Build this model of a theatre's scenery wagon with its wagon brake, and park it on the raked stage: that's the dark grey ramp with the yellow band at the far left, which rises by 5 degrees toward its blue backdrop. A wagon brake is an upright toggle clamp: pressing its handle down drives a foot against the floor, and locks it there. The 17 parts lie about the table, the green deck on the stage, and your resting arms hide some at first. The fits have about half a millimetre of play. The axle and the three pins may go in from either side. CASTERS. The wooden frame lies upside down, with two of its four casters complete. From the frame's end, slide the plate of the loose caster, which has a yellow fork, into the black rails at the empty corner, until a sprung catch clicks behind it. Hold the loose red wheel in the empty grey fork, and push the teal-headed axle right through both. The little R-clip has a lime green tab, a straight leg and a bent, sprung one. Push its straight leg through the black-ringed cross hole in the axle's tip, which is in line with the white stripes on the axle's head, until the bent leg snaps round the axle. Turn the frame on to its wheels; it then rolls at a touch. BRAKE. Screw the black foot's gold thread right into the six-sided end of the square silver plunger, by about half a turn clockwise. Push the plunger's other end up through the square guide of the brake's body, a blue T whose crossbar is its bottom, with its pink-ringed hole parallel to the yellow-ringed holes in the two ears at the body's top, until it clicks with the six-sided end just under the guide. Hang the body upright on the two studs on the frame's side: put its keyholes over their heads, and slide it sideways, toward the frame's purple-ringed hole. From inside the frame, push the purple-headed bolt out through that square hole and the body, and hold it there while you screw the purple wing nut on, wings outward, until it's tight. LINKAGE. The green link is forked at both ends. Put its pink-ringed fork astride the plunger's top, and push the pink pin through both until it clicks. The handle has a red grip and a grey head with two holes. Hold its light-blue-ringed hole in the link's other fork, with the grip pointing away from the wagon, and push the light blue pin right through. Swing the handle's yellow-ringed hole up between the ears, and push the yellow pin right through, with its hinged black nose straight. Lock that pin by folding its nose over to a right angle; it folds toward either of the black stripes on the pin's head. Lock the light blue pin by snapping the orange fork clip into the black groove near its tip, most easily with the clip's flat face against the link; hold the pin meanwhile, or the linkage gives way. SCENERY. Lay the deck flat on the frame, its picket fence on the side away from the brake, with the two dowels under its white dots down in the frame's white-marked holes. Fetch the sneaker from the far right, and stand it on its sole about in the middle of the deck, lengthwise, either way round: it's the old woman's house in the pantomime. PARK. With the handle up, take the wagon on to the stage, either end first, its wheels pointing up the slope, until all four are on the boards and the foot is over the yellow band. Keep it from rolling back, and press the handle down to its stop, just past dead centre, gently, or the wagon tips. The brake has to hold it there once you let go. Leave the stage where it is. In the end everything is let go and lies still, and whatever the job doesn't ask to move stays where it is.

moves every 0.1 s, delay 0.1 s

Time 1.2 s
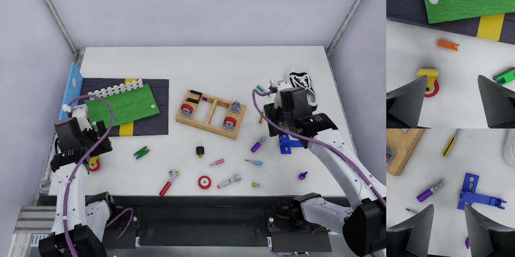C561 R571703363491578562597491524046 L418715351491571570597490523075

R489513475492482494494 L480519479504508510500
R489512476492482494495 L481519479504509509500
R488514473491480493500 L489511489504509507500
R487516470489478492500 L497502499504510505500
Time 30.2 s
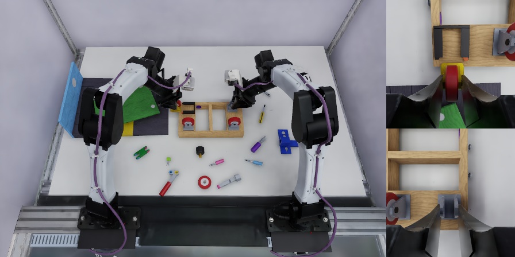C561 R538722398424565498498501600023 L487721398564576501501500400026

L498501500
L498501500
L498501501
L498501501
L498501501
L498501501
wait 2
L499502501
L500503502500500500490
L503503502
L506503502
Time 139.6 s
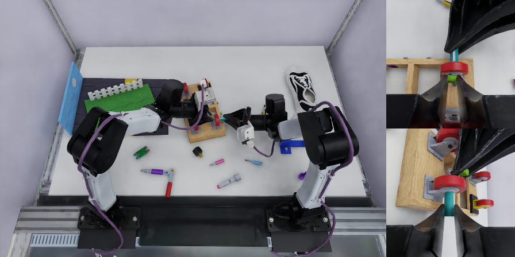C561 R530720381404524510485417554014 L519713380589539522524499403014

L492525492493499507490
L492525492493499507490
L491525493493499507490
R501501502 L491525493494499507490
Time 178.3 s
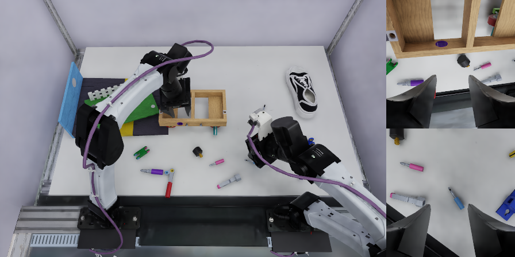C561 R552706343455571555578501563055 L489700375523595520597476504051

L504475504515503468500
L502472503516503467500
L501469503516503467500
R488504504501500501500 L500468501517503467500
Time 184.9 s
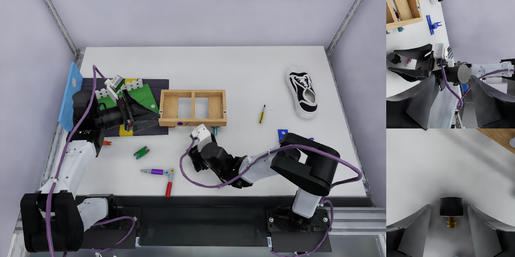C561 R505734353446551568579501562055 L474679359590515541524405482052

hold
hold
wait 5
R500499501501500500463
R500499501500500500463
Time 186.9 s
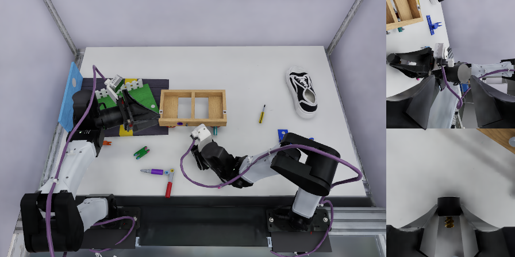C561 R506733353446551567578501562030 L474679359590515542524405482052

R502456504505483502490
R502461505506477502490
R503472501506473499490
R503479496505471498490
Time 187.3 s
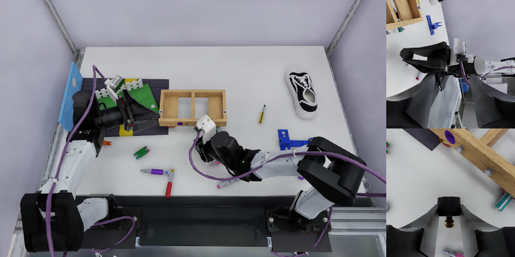C561 R507721356437545563571500571030 L474679359590515542524405482052

R502480493505469498490
R501478492506468499490
R500475492506467499490
R498472492507467500490
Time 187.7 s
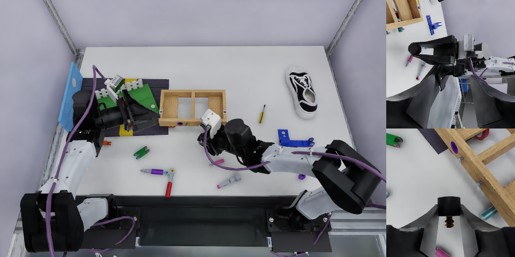C561 R510716358424543549553496585030 L474679359590515542524405482052

R496468493507467501490
R495462495508467503490 L514504496
R495461495508468504490 L528509493
R495468493506474504490 L529510493
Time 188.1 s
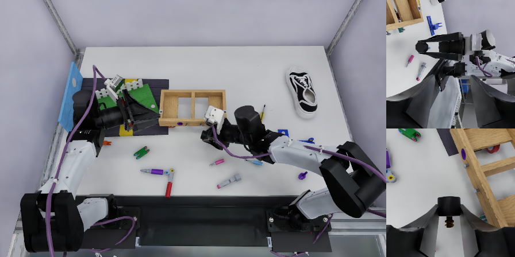C561 R512710359415542531530491595030 L476679359590515542524405482052

R496471491505474503490 L532514491
R498472491505473503490 L532514494501496499500
R498474493504477502490 L527512496501496499500
R500474495504476503490 L531512496502496499500
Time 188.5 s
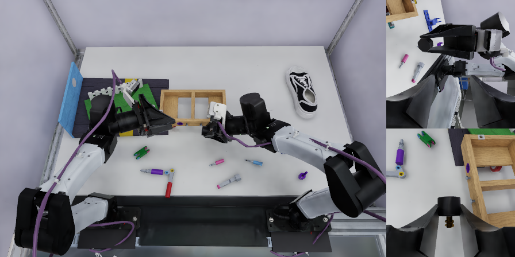C561 R512703360409539515510485598030 L487683355591516538524404483052

R500480491502476501490 L528511502502494499500
R501484491501478501490 L526513504501495499500
R502481491501478501490 L524513505500496499500
R502482489500477502490 L518510510501495499500
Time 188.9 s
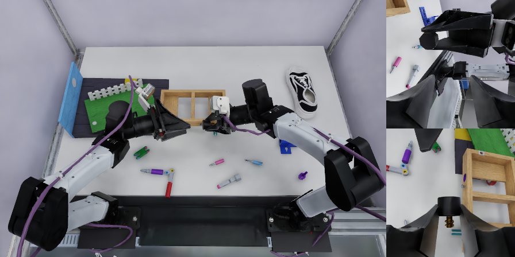C561 R513697361407538501493479597030 L497685354591516538524405482052

R502481490500478502490 L516507509502496499500
R502486489498483502490 L511503506502497499500
R503489486497485502490 L510499506503498498500
R503489485497486502490 L508496507504498498500
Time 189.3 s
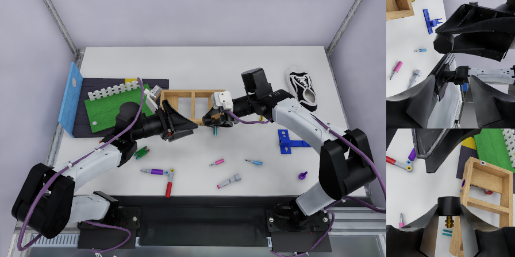C561 R513693362408538489478475594030 L501689356590518540526405485052

R502487489497487503490 L510496507504499498500
R502485491497488503490 L511495506504499498500
R502486490496488503490 L511492507504499497500
R502485489496488503490 L511491506504499497500
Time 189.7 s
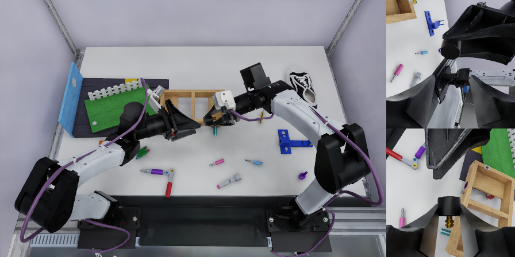C561 R514692362410540481469472591030 L504690357589518541526405486052

R502487489495490503490 L509491506504499497500
R501489488495493503490 L506492505504499497500
R501490487494495504490 L504492504504499498500
R500490489494497504490 L502492503504499498500
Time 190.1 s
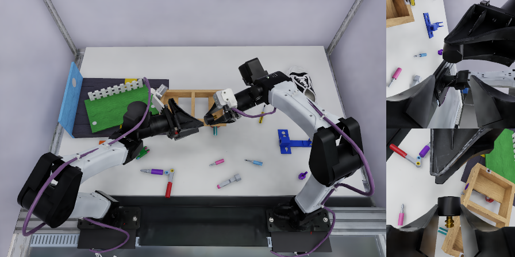C561 R515691362412541475462471588030 L506690358589518541526405485052

R499489491494497504490 L502492502504500498500
R499489492494498504490 L502493501503500498500
R499489493494498504490 L502493501503500498500
R499493495495499503490 L502493501503500498500
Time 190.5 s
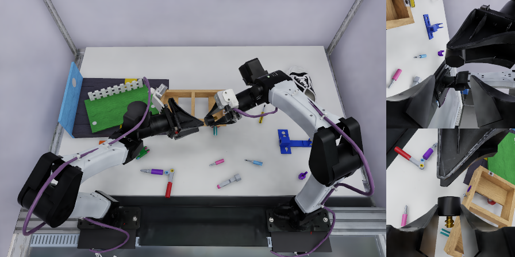C561 R515689361412538472461473588030 L506690358589517542526405485052

R499496497497499502490 L502494501503500498500
L501496501
hold
hold
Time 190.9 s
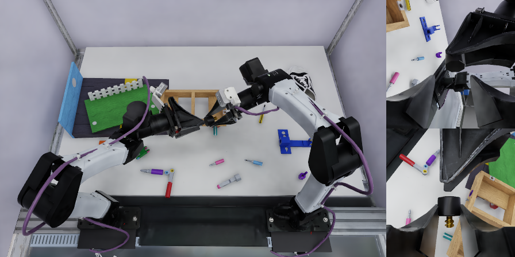C561 R515688360411536470460475588030 L506688359589514542524405482052

L500502500
L500502499
L500502499
L500502499
L499502499
L499502499
L499502499
hold
hold
hold
L499502499
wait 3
L504502501
L509502502
L512502503499499501500
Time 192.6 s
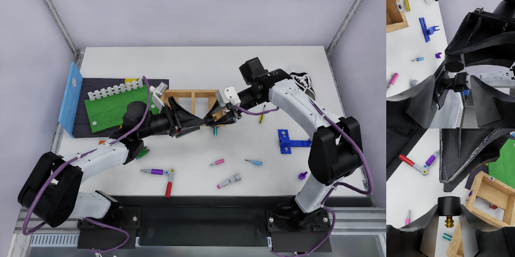C561 R514688360411536470460475588030 L507688359589514542524405482052

L514501505
L512496507
L512493509
L511492509
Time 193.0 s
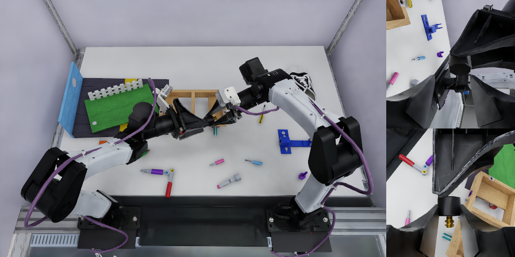C561 R514688360411536470460475588030 L510690358589517542526405484052

L512492509
L510491508
L508491506
L505491505503499499500
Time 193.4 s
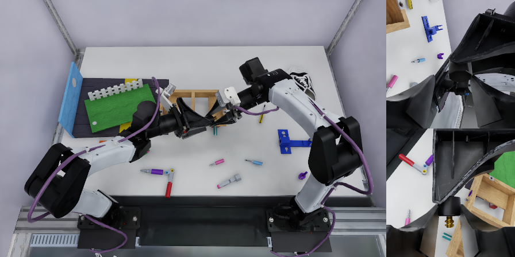C561 R515688360411536471460475588030 L512691360589518542526405485052

L504490505503499499500
L504490505
L504491504
L503493503
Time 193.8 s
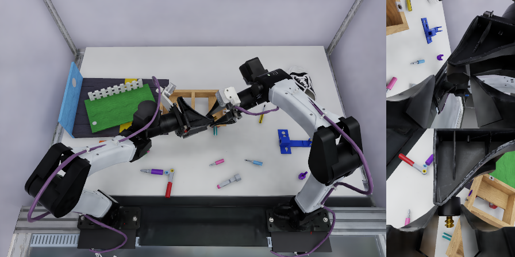C561 R515688360411536471460475588030 L512690360589517543526405484052

L502497502
L501500501
hold
hold
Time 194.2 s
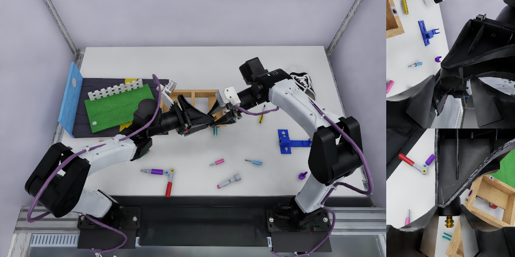C561 R515688360411536471460475588030 L513688361589516544525405483052

hold
hold
L499501500500500500466
L499501500500500500466
L499500500500500500476
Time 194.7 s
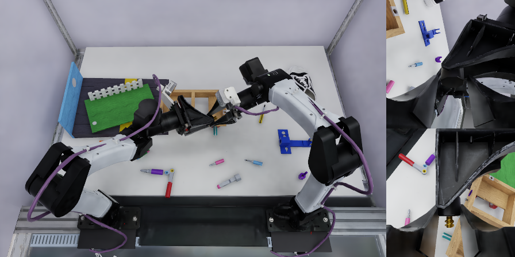C561 R515688360411536471460475588030 L513688361589516544525405483037

L500500500500500500490
L500501500500500500490
L499501500500500500490
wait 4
R500501500500500500521
R500500500500500500521
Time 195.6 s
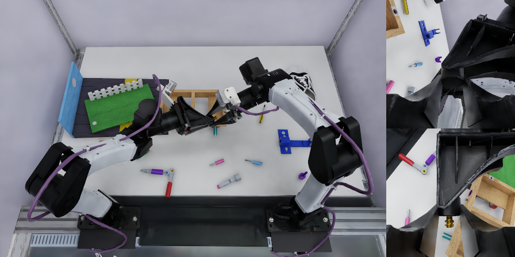C561 R515688360411536471460474588030 L513688361589516544525405483030

R500500499500500500519
hold
hold
hold
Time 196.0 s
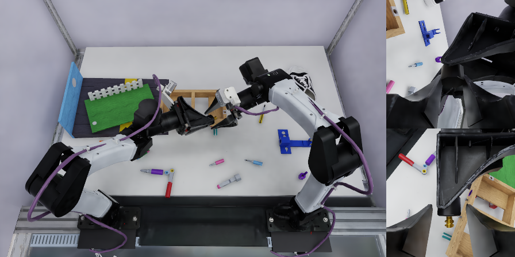C561 R514688360411536471460474588050 L513688361589516544525405483030

hold
R501500500
R502500500
R514495503
R525491506
R536490505499501496500
R541495498498501492500
R535506482497500484488
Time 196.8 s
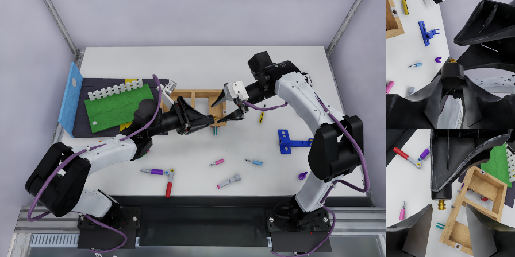C561 R521684364411537474462470588050 L513688361589516544525405483030

R529514472498500478488
R524520466499500474491 L500501499497500499490
R522521463502501472500 L500500499494499497490
R518530458500502471500 L500500499487498494490
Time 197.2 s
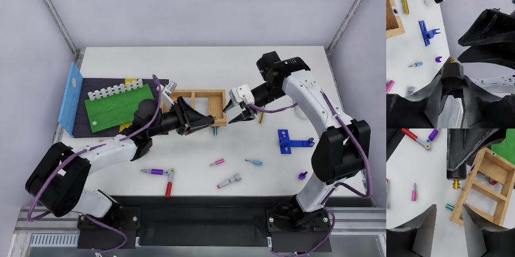C561 R529686361418552477459474587038 L513688361589516544525405483030

R515539459499503470500 L500500499480497491490
R512545464500505471500 L501500500476497489490
R508547470501506472500 L501499500475497488490
R507540478502506477500 L501498501479497490490
